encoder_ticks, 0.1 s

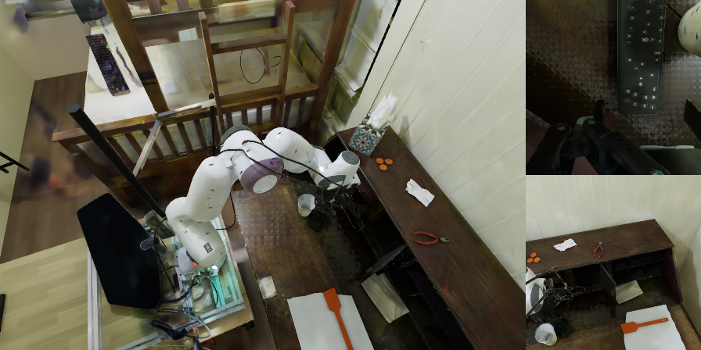R joints 20 28 -16 -115 7 141 -36, 593 37 84, -4 -5 -100, -59 80 -1, 76. Camera 116 -336 1182, 18 49 -85, 94 -35 0
2271,2368,1867,741,2128,3649,1644,76

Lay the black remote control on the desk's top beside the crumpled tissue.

2266,2422,1881,745,2140,3708,1646,76
